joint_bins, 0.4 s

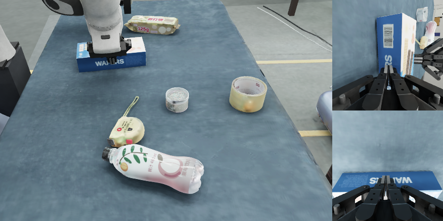R joints 27 22 12 -132 61 159 21, 413 119 51, -4 46 -88, -100 -8 0, 1. L joints 12 24 13 -138 -65 112 29, 403 254 41, 9 -83 -54, 5 -54 84, 1. Camera 524 -667 506, 5 76 -65, 100 -7 0

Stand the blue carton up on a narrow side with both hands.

128 129 128 128 129 128 127 1 118 101 130 114 135 142 111 1
